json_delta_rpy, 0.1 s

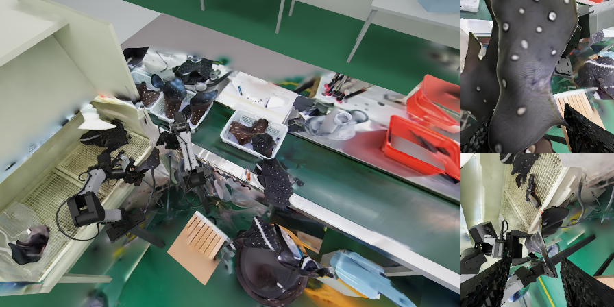R 164 -151 318, 44 64 -63, -30 -55 -78, 56. L 159 18 204, -21 -81 -55, -94 1 34, 66. Camera -562 -57 1315, 40 -31 -86, -61 -80 0

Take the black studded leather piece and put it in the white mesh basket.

{"right": {"position": {"x": 0.3, "y": -0.3, "z": 0.7}, "grip": 0.60}, "left": {"position": {"x": 0.1, "y": -0.3, "z": 0.2}, "grip": 0.27}}
